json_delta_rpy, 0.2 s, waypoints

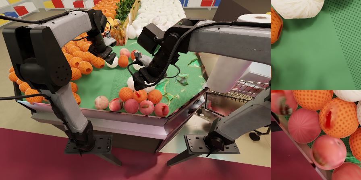R 200 14 153, 11 37 -92, 64 -74 -22, 93. L 409 233 147, 35 8 -93, -47 -85 -25, 94. Camera -121 36 511, 63 4 -78, 1 -100 -4

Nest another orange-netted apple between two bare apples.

{"right": {"position": {"x": -11.0, "y": -95.8, "z": -10.3}, "rotation": {"roll": -9.1, "pitch": 0.2, "yaw": -14.4}, "grip": 1.00}, "left": {"position": {"x": 66.8, "y": -59.9, "z": -9.4}, "rotation": {"roll": 6.7, "pitch": -1.3, "yaw": -17.7}}}
